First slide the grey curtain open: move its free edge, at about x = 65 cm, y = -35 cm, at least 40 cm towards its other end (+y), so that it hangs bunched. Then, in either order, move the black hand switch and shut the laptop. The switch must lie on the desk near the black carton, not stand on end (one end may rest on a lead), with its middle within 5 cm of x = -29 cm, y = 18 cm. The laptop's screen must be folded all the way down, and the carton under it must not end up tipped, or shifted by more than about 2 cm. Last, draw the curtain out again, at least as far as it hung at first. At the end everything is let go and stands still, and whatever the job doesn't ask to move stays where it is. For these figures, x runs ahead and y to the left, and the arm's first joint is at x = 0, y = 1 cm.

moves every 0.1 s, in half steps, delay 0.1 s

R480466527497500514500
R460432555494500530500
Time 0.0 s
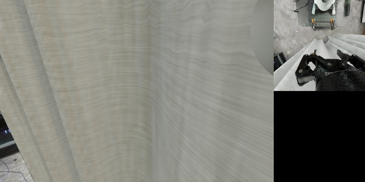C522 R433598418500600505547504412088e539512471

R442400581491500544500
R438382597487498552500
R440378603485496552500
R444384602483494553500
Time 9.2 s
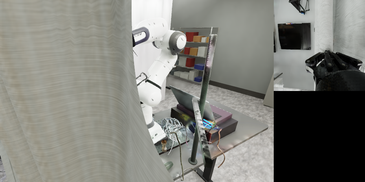C522 R402515384417522448553501415006e547516475

R551498460
R549498465
R547498470
R542498476
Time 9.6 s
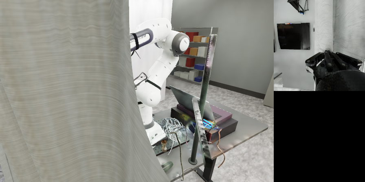C522 R406515379417522448553501415006e549516472

R541498479
R539498479
R539498479
R539498479
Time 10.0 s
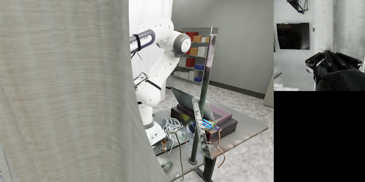C522 R408515376417522448553501415006e551517470

R537498484
R532498488
R530498493
R528498494
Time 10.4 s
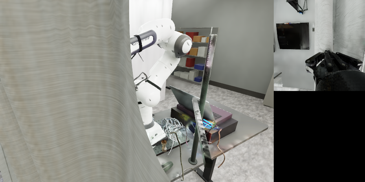C522 R409515375417521448553501415006e552517469

R528498494
R528498494
R526498497
R519498499
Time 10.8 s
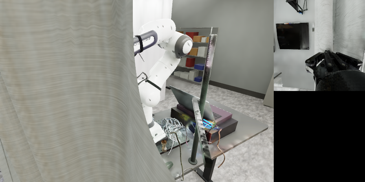C522 R411515374417522448553500415006e553518469

R511498502
R503498503
hold
R496498499
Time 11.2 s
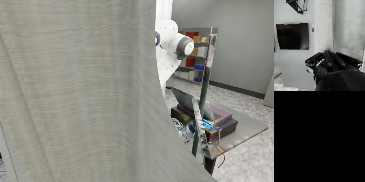C522 R413515374417521448553500415006e555519470

R493498498
R493498498
R494498500501500502540
R496496499501500502540
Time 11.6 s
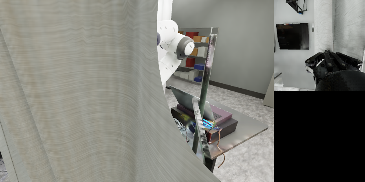C522 R413515374417521448553500415008e555519470

R494496500501500502540
R494496500501500502540
R494496500501500502540
R494496500501500502540
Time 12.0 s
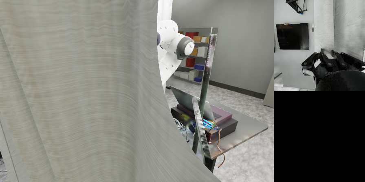C522 R413515374417522448553499415046e555519470

R496496499501500502540
R495496498501500502534
R497494497501500502524
R497494497501500502515
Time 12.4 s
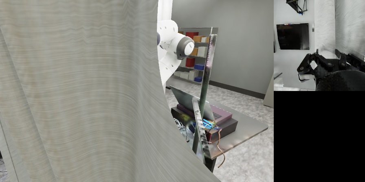C522 R413516375417522448553499415083e555519470

R523488511503498501506
R552484526
R557486528
R580492537508494499500
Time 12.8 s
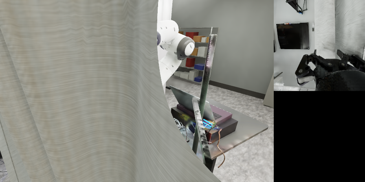C522 R415512375417520448553500415088e557521471

R595500544514490497500
R605506549516488496500
R612508550519484495500
R616512549520482497500
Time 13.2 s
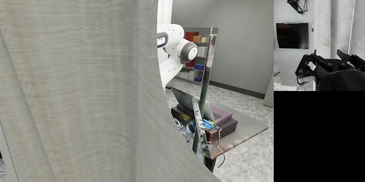C522 R427510380419524446556503417088e564529479

R615514547522480496500
R587518539518484498500
R585520535518482498500
R587522534520478497500
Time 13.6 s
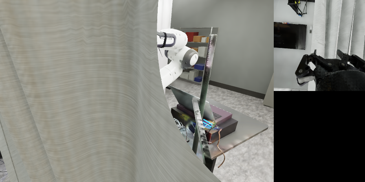C522 R440508384423529442562509422088e569539489

R597522533524474495500
R581518528518478498500
R587514528519476499500
R589514527521474499500
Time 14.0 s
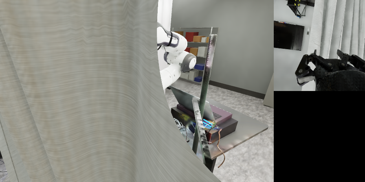C522 R452509387429534438569514429088e570546498

R600514527525470497500
R577510523519474499500
R579510524517472500500
R583514523520468501500
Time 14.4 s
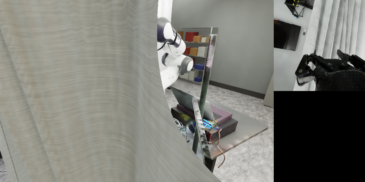C522 R463509389437540434577520439088e568552506

R589516523522466501500
R599514526522464501500
R603516526520460503500
R597516526520462503500
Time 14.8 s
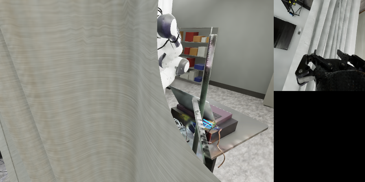C522 R476510391446545429584526453088e563557513

R599520526520460503500
R600524527520460503500
R594524525518462504500
R596526524518460504500
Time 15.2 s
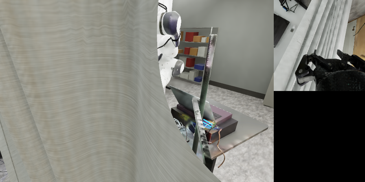C522 R489511393457550425590531469088e557561520

R602530522518458504500e429524551
R597530520518460504500e432520546
R601534519518456504500
R604536522518456504500
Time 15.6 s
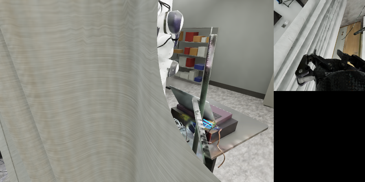C522 R502514395468555423593535487088e549563526

R593536521518460504500
R596540522518458504500
R597544522519456506500
R589540521517460505500e431508527
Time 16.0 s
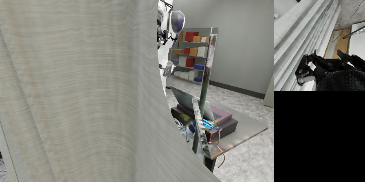C522 R514518397480560423592538506088e540564530

R589546523518458504500e424504526
R594552523520454503500
R583548523520458501500
R583552523520458503460
